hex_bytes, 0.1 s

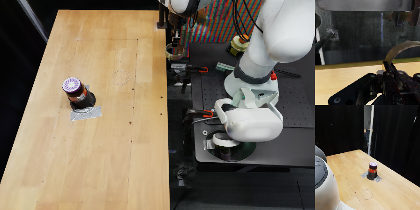R 83 677 661, -2 99 -11, -4 -12 -99, 4. Camera 761, 1 89 46, 100 -1 0

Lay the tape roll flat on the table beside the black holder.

75E82B7FC7FB8067F8FFF
